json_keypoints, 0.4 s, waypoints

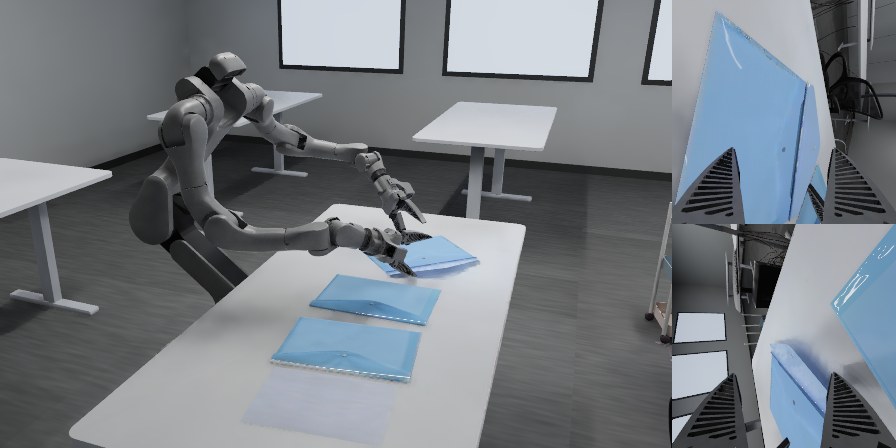R 616 107 79, 55 72 -42, -26 -33 -91, 119. L 542 340 65, 66 -47 -59, 48 -34 81, 118. Camera 982 -1666 838, -32 88 -34, 94 34 0
{"right": {"points": [549.2, 20.9, 129.1, 633.8, 130.0, 142.4, 597.6, 84.7, 15.9]}, "left": {"points": [463.6, 396.8, 135.5, 575.5, 316.5, 121.3, 509.3, 363.3, 9.1]}}

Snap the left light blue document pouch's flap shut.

{"right": {"points": [574.3, 70.4, 139.0, 667.4, 172.5, 153.2, 628.0, 130.3, 25.7]}, "left": {"points": [462.8, 395.9, 133.9, 574.9, 315.0, 120.2, 508.0, 362.5, 6.8]}}
